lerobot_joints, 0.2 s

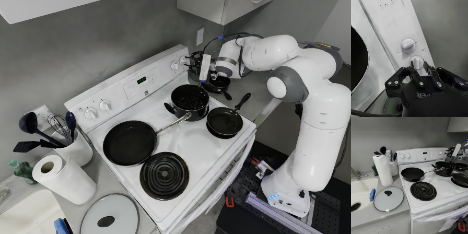R joints -5 22 -25 -109 133 135 -21, 731 -300 222, 99 4 -16, 15 -47 87, 40. Camera 258 527 832, 35 -53 -77, -83 -56 0
{"j1.pos": -5.4, "j2.pos": 21.5, "j3.pos": -25.5, "j4.pos": -109.4, "j5.pos": 132.7, "j6.pos": 134.8, "j7.pos": -20.7, "grip.pos": 45}

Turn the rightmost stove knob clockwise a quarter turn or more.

{"j1.pos": -5.5, "j2.pos": 19.5, "j3.pos": -25.8, "j4.pos": -111.8, "j5.pos": 132.0, "j6.pos": 134.4, "j7.pos": -21.2, "grip.pos": 45}
